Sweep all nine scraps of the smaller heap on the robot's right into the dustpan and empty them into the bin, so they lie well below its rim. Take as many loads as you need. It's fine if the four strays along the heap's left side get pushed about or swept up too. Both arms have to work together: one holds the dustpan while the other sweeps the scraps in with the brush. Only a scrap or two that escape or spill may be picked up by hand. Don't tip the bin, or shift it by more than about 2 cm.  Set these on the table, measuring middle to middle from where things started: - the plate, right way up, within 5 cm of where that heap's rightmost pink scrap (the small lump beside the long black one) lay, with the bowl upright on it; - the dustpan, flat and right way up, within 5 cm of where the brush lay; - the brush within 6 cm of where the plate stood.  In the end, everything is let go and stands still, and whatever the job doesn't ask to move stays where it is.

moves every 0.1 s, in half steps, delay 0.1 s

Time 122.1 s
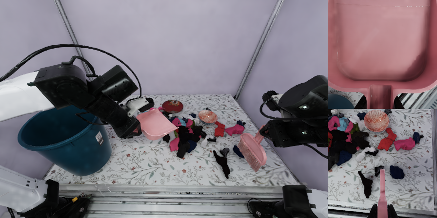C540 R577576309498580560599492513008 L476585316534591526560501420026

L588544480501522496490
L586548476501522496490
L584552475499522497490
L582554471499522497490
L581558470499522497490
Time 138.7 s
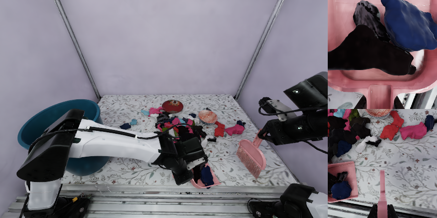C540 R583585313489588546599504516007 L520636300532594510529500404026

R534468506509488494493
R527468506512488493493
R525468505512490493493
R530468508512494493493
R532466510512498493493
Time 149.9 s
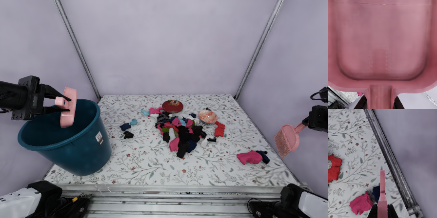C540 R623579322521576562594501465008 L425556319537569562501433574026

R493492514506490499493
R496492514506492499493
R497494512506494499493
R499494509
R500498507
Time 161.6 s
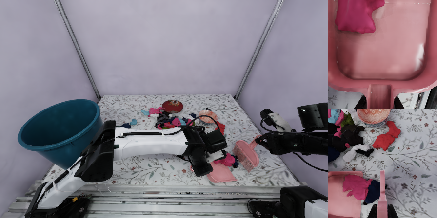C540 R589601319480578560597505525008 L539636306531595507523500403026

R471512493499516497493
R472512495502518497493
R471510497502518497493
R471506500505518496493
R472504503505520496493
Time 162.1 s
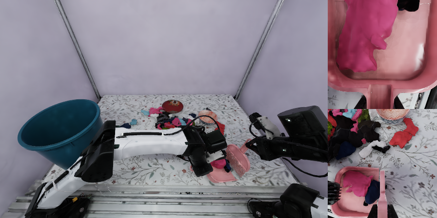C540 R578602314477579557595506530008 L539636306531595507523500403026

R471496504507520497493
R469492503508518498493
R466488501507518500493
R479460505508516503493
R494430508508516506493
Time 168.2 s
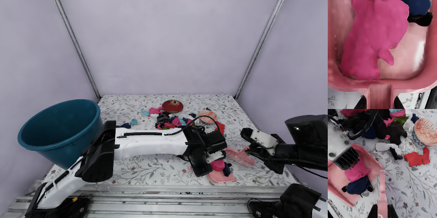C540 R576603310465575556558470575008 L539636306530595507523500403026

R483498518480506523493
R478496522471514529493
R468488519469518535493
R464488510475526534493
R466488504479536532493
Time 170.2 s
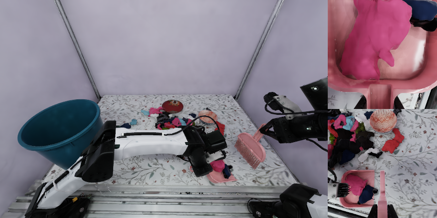C540 R583581315483581556597502525007 L538636306530595507523500403026

R543496493487502494493
R529498496491500496493
R518500495491496496493
R513502494492494497493
R518498498494498498493
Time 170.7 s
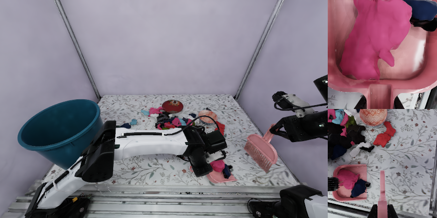C540 R590580314488584552598501522007 L538636306530595507523500403026

R520498499494500498493
R514498497
R511498498496498499493
R511500498496498499493
R510500499496500499493
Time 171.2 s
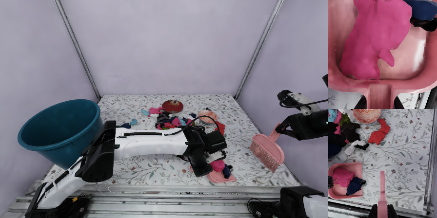C540 R595579314490586550598500519007 L538636306530595507523500403026

R506500499
hold
R496502499
R496502499
R496502499
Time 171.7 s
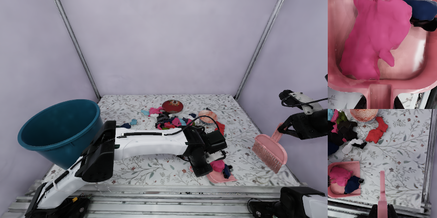C540 R596579314491587549598499518008 L538636306530595507523500403026

hold
hold
hold
hold
hold
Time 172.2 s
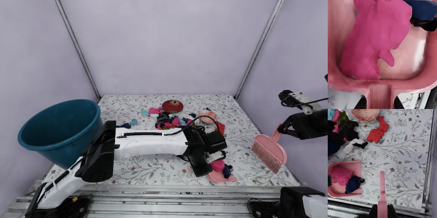C540 R596579314490587549598500519008 L538636306530595507523500403026

hold
R506500531501514506493 L500498500503500492490
R510498560505530511493 L498498499504500486490
R516496588509544516493 L497494498506500480490
R520492607514554519493 L497484501507500476490
R523486612518560519493 L502466501507500471490
R528482615523562520493 L511450502509500465490
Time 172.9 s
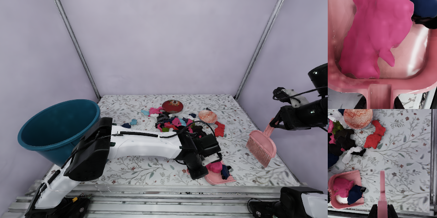C540 R596582324491588547600508504008 L535639305535593508523500403026

R531480615525564519493 L518430505510498461490
R533482616527566521493 L529412507512498457490
R534484614526566522493 L532394510511498459490
R535484613528566523493 L538376511511498459490
R538486612529564525493 L540356515511498459490
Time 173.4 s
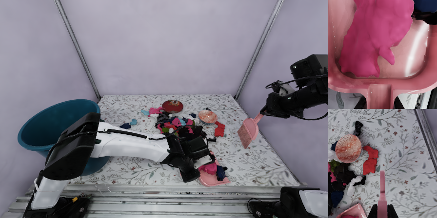C540 R599583341497585553594520473008 L529640303539592509523500403026

R531482583525550517493 L548358515511498459490
R525478556522534510493 L552366516511498459490
R526480558522536510493 L545366516510498461490
R530486573526544515493 L533360520508494462490
R536496594527554521493 L519346522506492463490
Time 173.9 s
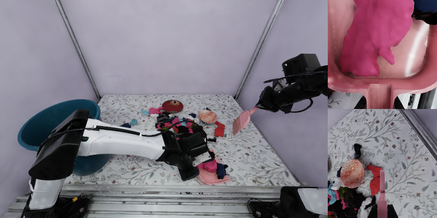C540 R602584353502581559583532455008 L527634303540591509523500403026

R532494577523544516493 L525350524507492461490
R534496578527546518493 L516350530506490463490
R535494581530548520493 L505360532506488466490
R539502596533554522493 L489360534504484469490
R542514603534558525493 L483352537504482469490
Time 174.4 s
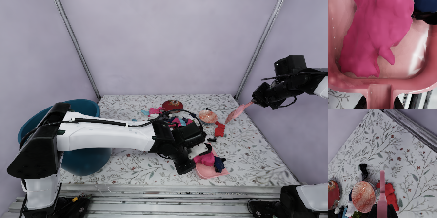C540 R605587366506576565567545441008 L522623305541591509526498403026

R542520603535558526493 L480344537505482467490
R541520600538556526493 L475346537505482467490
R536510572532544517493 L493370529507486468490
R533510566532540514493 L492380526507486468490
R533508558530538513493 L494388523507488468490
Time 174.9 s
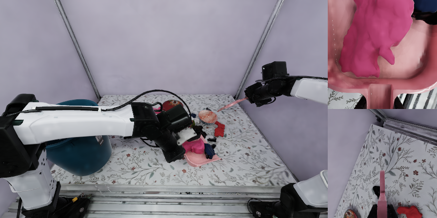C540 R608593382514569571543561433008 L512610309540591511535496406026

R531512557529536510493 L493390524508488470490
R527512542522530507493 L505392525510490468490
R523512534521526505493 L510394524511490466490
R523506530521522505493 L514400522511490466490
R522506529521520502493 L513402523511490466490
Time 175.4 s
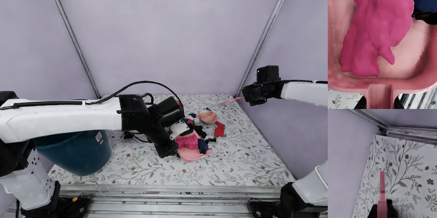C540 R611597390519563576530570435007 L506605310539592512539495408026

R519510525518518502493 L515400524511490466490
R519510522516518501493 L516402523512492467490
R518508519516518501493 L519406522512492467490
R517506518514518500493 L520406521512494467490
R515508517514516500493 L520402523513492466490
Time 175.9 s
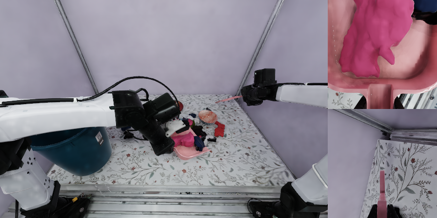C540 R612599394522558578525574438007 L503603310537592512542495409026

R513506513512514501493 L523404523513494466490
R512502508510512499493 L528406523515494464490
R509500504508510498493 L533410522515494464490
R509498501508510498493 L536414522515496464490
R509500501507510497493 L536414522515496464490
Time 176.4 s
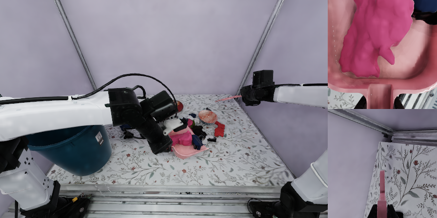C540 R613600396524556579523576439007 L501601311537592512543495410026

R508502498506510499493 L536414522515496464490
R506502499506508499493 L536418522513496466490
R503500499503504499493 L537432520513498470490
L537454517510498478490
R496496502 L532476514507500486490
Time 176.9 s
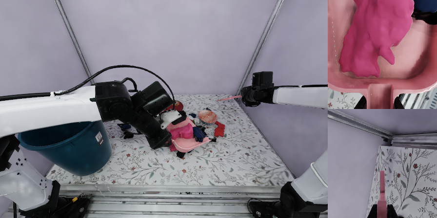C540 R614600396528554579521577440008 L502593312546587516544494410026

R496498502 L522490510504500491490
L513498506
L508504503
L502508501
L500508500
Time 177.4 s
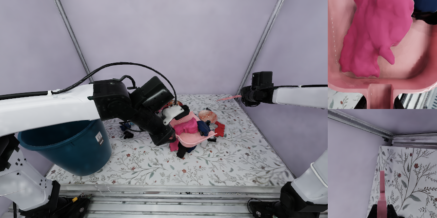C540 R614600396528554580521578440008 L505589313552584518543493410026

L498510499
L498510499
L498510499
L498510499
L498510499
L498510499
L498508499
L498508499
L498504499
L498504499
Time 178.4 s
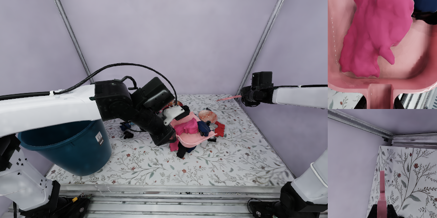C540 R614600396528554579521577440008 L506590313551584518543493410026

L498502499
hold
hold
hold
hold
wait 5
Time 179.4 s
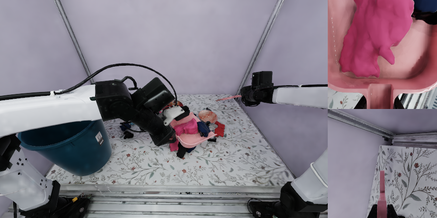C540 R614600396527554580521577440008 L505590313551584518543493410026

hold
R502522518513508499493 L489492502500498500490
R504544537524514500493 L481486504500496500490
R503568543535518502493 L467476507500492500490
R501588534541520503493 L457464510501490498490
R500582524543518505493 L438446514501486496490
R503562521547516505493 L423428511502482494490
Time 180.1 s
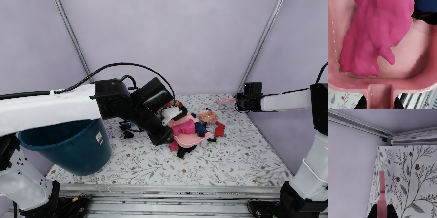C540 R613615401531548582517582446008 L502591314548586518546493411026

R504548519547512505493 L411420510502480494490
R503546514546510507493 L405424509502480494490
R500546507537508506493 L403434507499478497490
R497548501531506504493 L403440507501478498490
R496540495522504503493 L400446505501476498490
